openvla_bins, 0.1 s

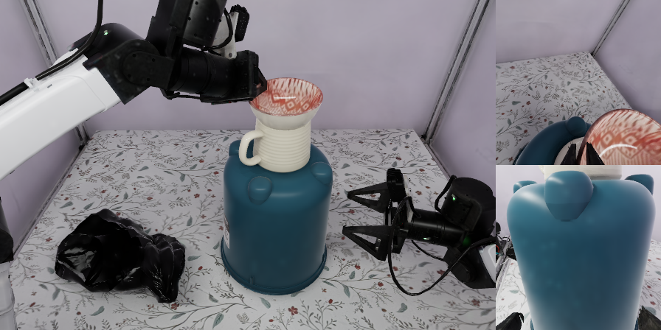R 197 90 628, -95 -16 28, 32 -60 74, 94. L 18 -135 562, 62 -7 78, 78 4 -62, 9. Camera 651, -1 -77 -64

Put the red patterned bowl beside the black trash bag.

128 128 128 128 128 128 255 128 121 122 132 131 125 0
